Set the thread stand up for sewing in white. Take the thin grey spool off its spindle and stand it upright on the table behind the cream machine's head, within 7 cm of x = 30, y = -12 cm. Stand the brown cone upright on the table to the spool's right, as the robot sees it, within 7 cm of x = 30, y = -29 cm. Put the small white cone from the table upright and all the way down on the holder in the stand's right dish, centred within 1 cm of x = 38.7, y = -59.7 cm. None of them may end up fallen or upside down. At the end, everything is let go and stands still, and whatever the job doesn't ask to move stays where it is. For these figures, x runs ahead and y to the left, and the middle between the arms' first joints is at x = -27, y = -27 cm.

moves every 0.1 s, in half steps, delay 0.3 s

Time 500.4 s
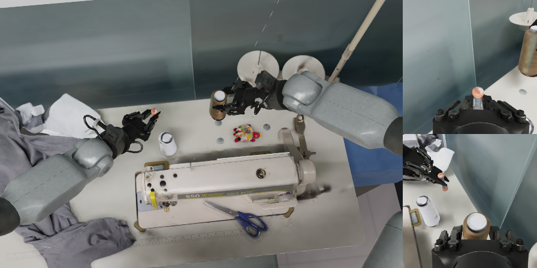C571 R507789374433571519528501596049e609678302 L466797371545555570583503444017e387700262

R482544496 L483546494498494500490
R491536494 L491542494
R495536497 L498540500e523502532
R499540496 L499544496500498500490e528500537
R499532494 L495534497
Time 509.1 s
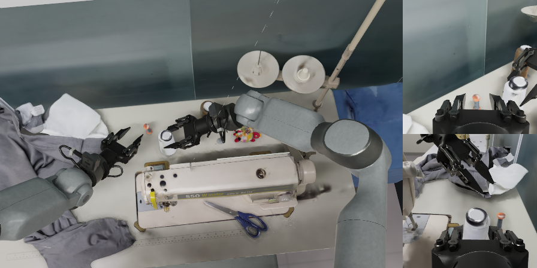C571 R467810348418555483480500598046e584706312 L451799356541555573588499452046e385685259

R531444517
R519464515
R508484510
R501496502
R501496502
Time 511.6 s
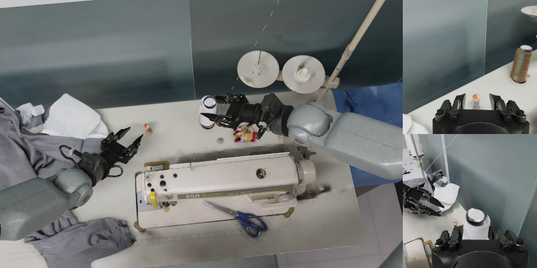C571 R500768363421552533540501592046e627682289 L451799356541555573588499452046e385685259

R551440526502534500490
R548444523502532500490
R550452524502530499490
R547454525502530499490
R551460526502530499490
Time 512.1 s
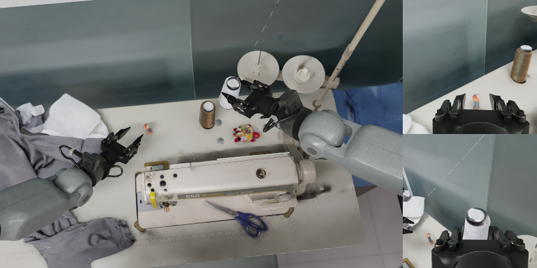C571 R516753371437552558567500574046e636680278 L451799356541555573588499452046e385685259

R551464526502530499490
R553470527500528498490
R553474529500526498490
R556480532500526498490
R558484534502526499490
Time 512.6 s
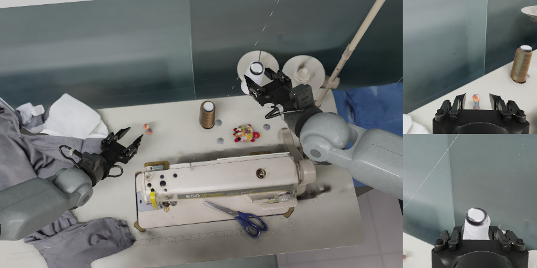C571 R531744379458553573586498551046e638678275 L451799356541555573588499452046e385685259

R558488534502522499490
R556496532500518500490
R562500533500518500490
R564504533500518498490
R564512533500516498490
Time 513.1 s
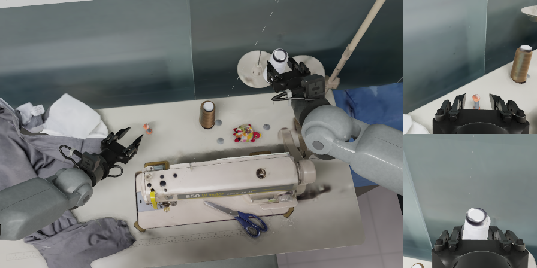C571 R547741387476554581595496531046e638677275 L451799356541555573588499452046e385685259

R563520531500514500490
R563528529500512500490
R561532529499510498490
R550544522499508498490
R537550517500506500490
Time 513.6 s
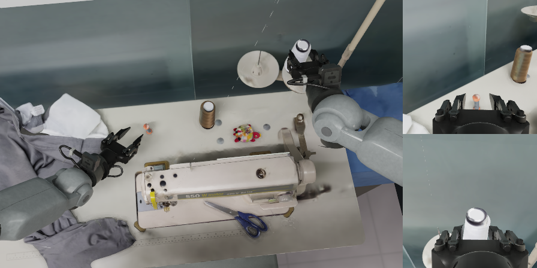C571 R563743395488554583598496517046e639678274 L451799356541555573588499452046e385685259

R519538505
R508536500
R500536502
R500544498
R499534498
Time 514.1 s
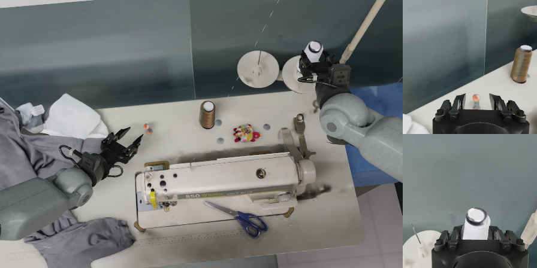C571 R572752399492554583599496512046e639681274 L451799356541555573588499452046e385685259

R498528500
R498522500
R498520500
R498516501
R498514501
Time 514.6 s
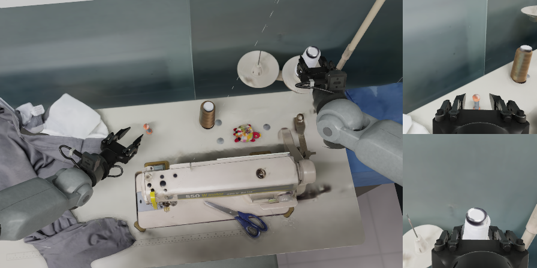C571 R572760399492555583599496512046e638682276 L451799356541555573588499452046e385685259

R498512500
R498514500
R498514500
R498510500
R498504500
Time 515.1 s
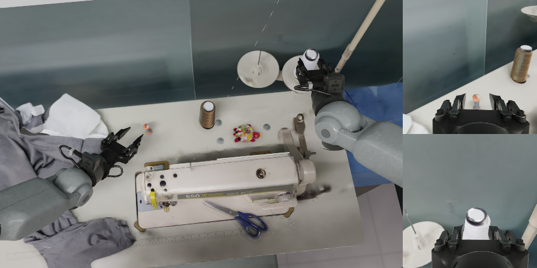C571 R572763399492555583599496512046e637683277 L451799356541555573588499452046e385685259

hold
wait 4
R500502500498500500528
R500502500498500500528
R500500500500500500524
R500498500500500500508
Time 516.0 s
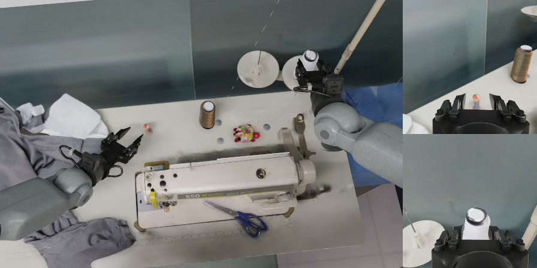C571 R572764399492555583599496512047e637683277 L451799356541555573588499452046e385685259

hold
hold
hold
hold
R501486488
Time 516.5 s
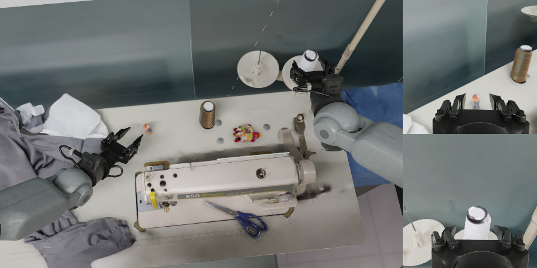C571 R572765399492555583599496512073e637683277 L451799356541555573588499452046e385685259

R502474474
R503458460
R504448449
R502442445
R502442445
R504450456
R502458464
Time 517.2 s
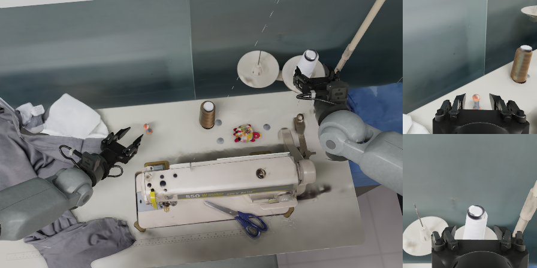C571 R572757390492556583599495513073e642683270 L451799356541555573588499452046e385685259

R503476480
R501490496
hold
hold
hold
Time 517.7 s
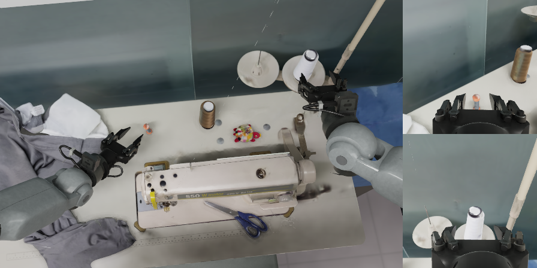C571 R573748381492555583599496513073e646684261 L451799356541555573588499452046e385685259

hold
hold
hold
hold
hold
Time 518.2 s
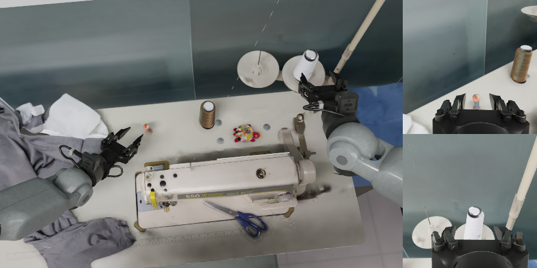C571 R573748381492555583599496512073e646684261 L451799356541555573588499452046e385685259

hold
hold
hold
hold
hold
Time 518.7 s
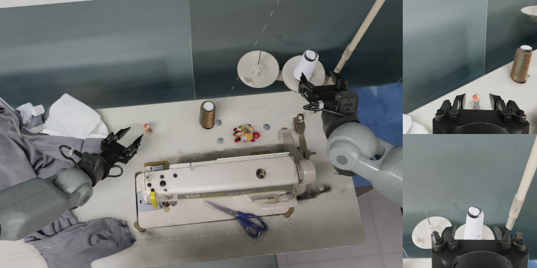C571 R573748381492555583599496512073e646684261 L451799356541555573588499452046e385685259

done
